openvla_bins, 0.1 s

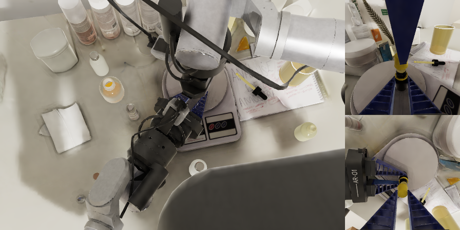R 69 -71 812, 0 21 98, 45 -87 19, 21. L 67 -56 866, 59 -73 34, 80 59 -12, 24. Camera 895, 0 -22 -98

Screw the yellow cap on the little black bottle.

128 128 129 128 128 128 0 128 128 128 128 128 128 0
